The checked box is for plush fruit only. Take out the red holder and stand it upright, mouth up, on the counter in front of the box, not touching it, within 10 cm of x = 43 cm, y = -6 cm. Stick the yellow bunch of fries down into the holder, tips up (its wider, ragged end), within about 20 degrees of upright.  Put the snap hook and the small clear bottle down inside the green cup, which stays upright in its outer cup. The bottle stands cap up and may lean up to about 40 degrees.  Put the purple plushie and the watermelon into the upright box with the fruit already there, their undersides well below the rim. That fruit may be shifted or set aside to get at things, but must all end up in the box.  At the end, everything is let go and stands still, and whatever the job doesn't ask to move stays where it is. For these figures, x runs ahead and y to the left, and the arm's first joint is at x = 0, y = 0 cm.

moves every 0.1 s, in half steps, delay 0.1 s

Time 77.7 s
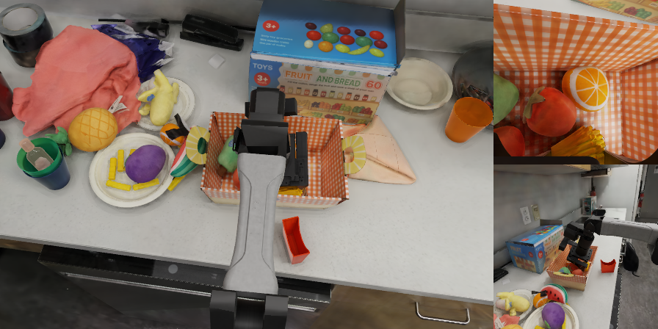C560 R520684345527589537596475490058

R500354492532500496490
R498352485532500498490
R498362475530502497490
R500358469530502497490
R519360459530510497490
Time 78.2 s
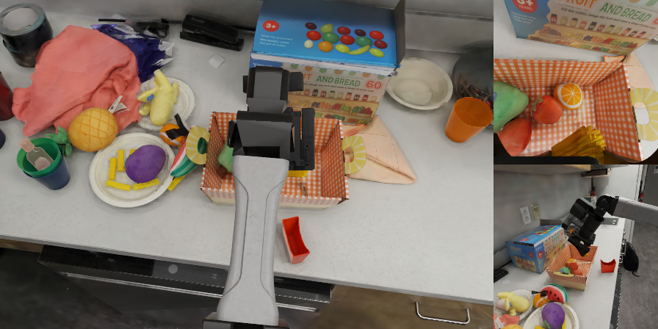C560 R520661345528580552596476486058

R537368454529518499490
R563404450523528500490
R578434446516538502490
R568458452510536503490
R568472452506536502490
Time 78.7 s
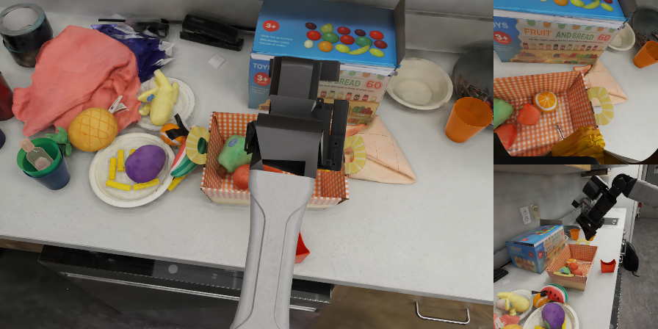C560 R530645338536573558593478471058

R567474451508538502490
R562472454508536502490
R566476445507538504490
R569476444508540502490
R556476451508536502490
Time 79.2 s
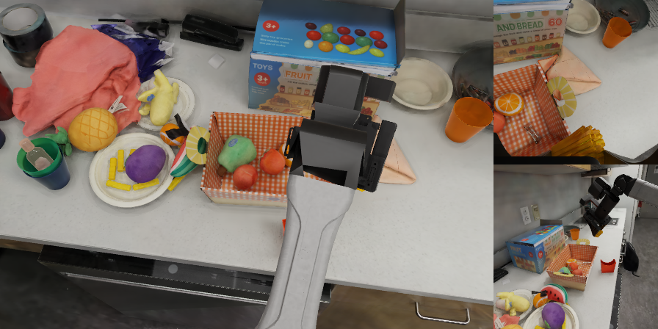C560 R544647331546575548585480451058

R553488446505538503490
R550500443500542506490
R535500453500534506490
R538510456500536508490
R539532461497538510490
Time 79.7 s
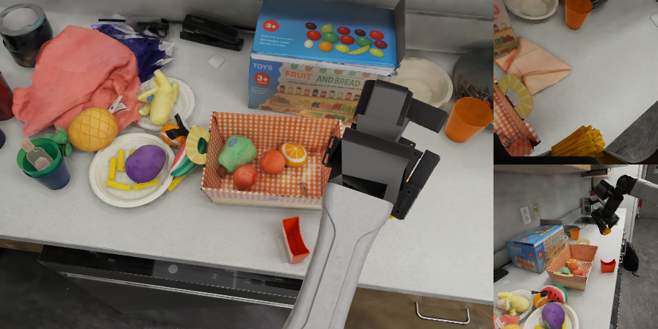C560 R555648321552578535573482434058

R531534469496532509490
R532546463493534511490
R533554459489538512490
R529568462486536513490
R526580472486532513490
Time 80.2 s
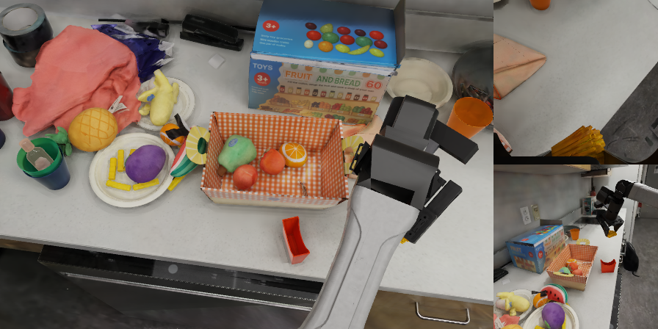C560 R562656313552583520559482421058

R511584488487520511490
R498582499487512509490
R491574502485506509490
R492564500488504507490
R493554502490504506490
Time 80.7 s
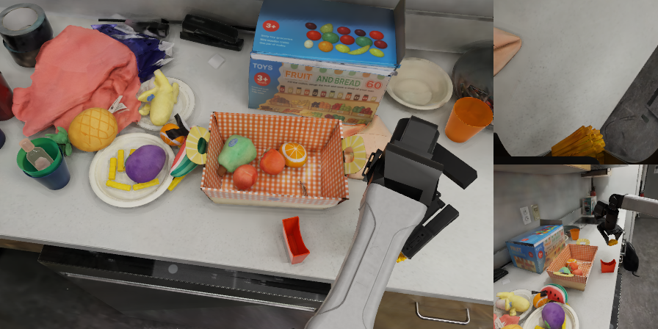C560 R564670311547588508552479417058

R491546502490502506490
R491540502493502504490
R494536500493502504490
R494530500493502502490
R494528500495502503490
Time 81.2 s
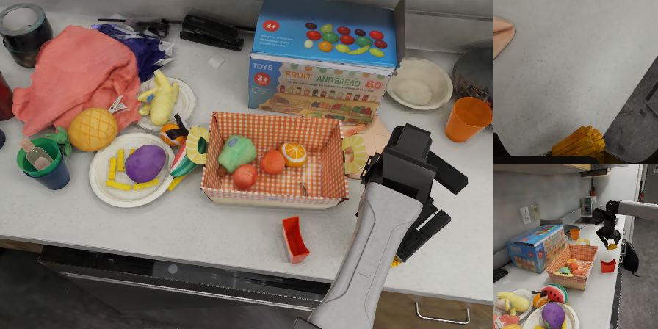C560 R564677311545589504552477418058

R492528500495502503490
R492530500493502504490
R492526500495502505490
R494520500
R493508502
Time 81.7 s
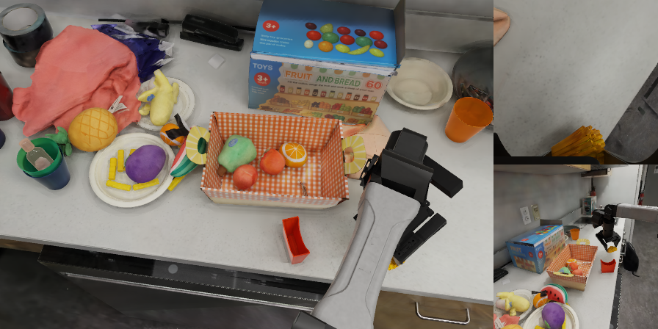C560 R564681311544590501552475418058

R491504502
R491504502
R491504502
R493504502
R494504500
R494504500
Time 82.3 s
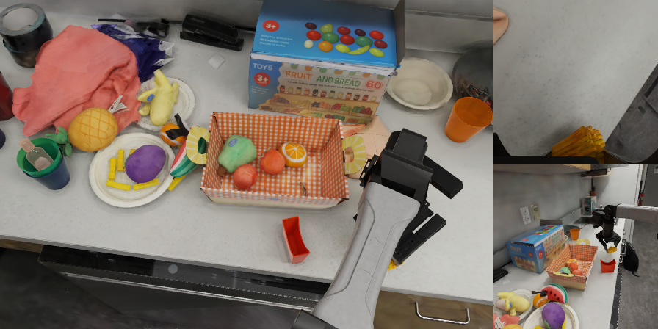C560 R564682311544590501551476418058

R496504501
R496502501
R496502501
R498502501
hold
hold
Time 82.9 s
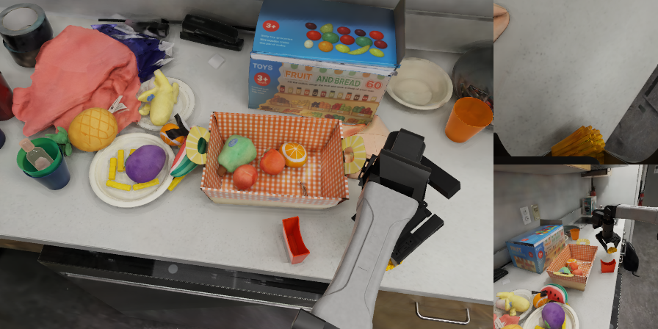C560 R563682311543590500552476418058

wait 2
R502500501
R501504502
R502512501
R502520501
R501526498
R499522496
R499510498
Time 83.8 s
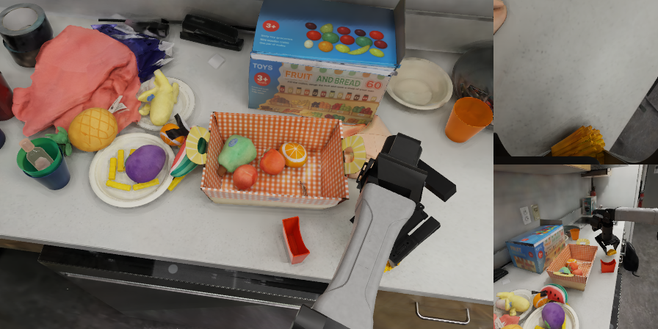C560 R564687312543591500552475418058

R499502496
R499494498
R499494498
R499494496
R499494496
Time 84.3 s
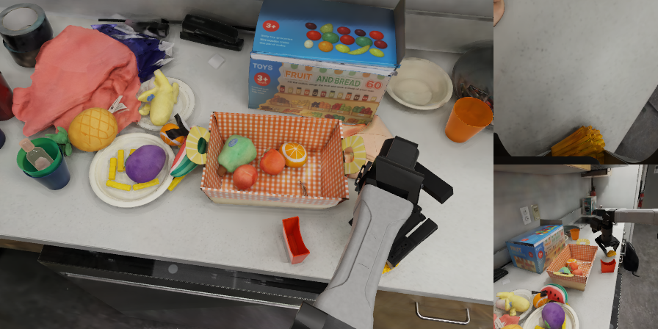C560 R564688312543590499552475418058

R499492498502500499516
R499492498502500499516
R499494498500500500512
R498494499
R498486501504500499500
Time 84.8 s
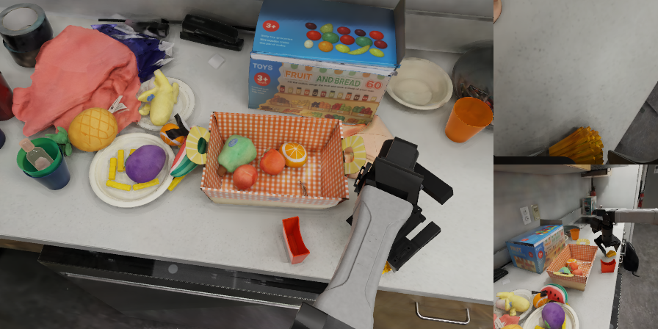C560 R564688311544590499552474418074

R498480501
R498460501509500496500
R499440504514500493500
R504418501519502492500
R510402501521504489500
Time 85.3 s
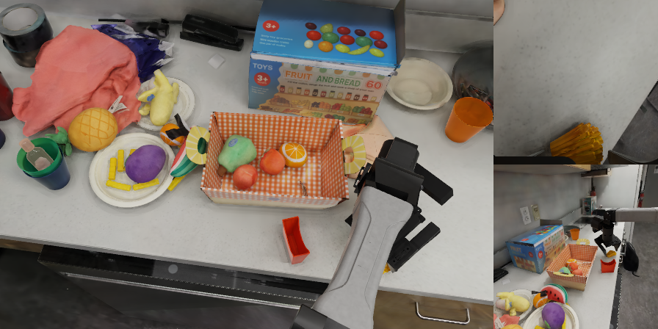C560 R563686311543590501552476418074

R510410501522510493500
R508422500521516499500
R507442504521526506500
R511458505524536512500
R515484506525542517500
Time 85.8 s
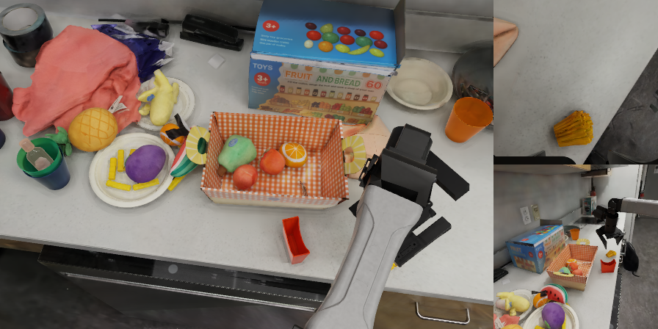C560 R561673311542590508546486413074

R514512508521544522500
R509526506518544527500
R506522510520544526500
R505514512522544526500
R504510509522544526500
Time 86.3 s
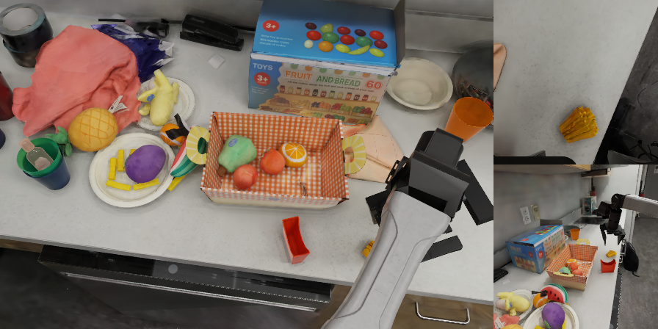C560 R561672311531594511523503403074

R504508507522542528500
R505510505519542530500
R503506505519542532500
R502504507517542531500
R499508504514542533500
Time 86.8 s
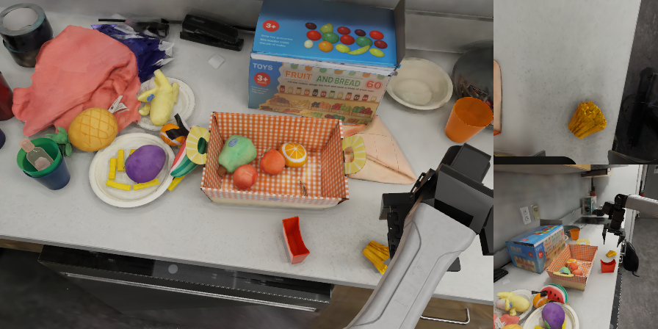C560 R561673312517597517495518402074

R499510502514542535500
R499510502511542536500
R503496505514542535500
R503490505514542533500
R499496502509542536500
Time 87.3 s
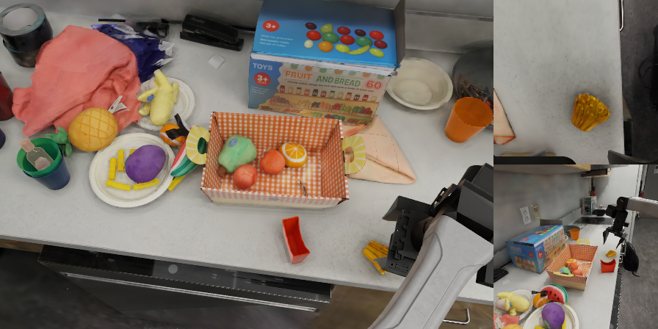C560 R560675313500598522467521408074

R501494502507542535500
R505486505510542534500
R502492501506540533500
R502494499502538532500
R506486500505530522500
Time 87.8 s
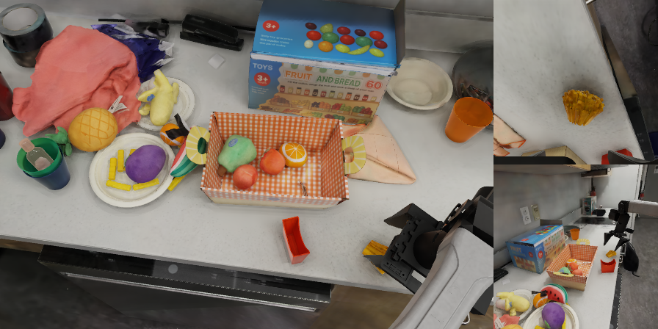C560 R559677314484595527441512420074

R508482502504524516500
R509484498502516507500
R511482497504510501500
R512484495502506499500
R512482493501504496500
